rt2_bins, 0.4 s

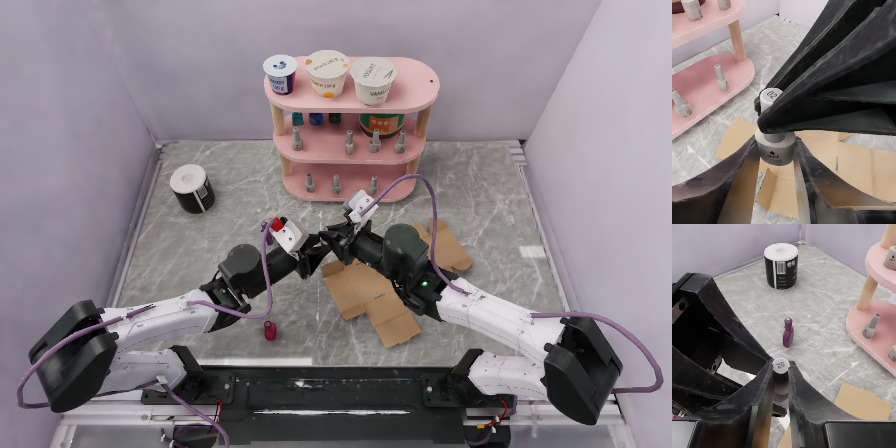R 253 5 262, 59 81 -3, 81 -59 0, 13. L 252 9 220, 62 -78 2, -78 -62 0, 27. Camera -187 -25 966, 54 1 -84, 1 -100 0

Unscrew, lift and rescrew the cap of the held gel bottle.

0 127 128 128 128 128 128 255 128 129 128 128 128 128 255
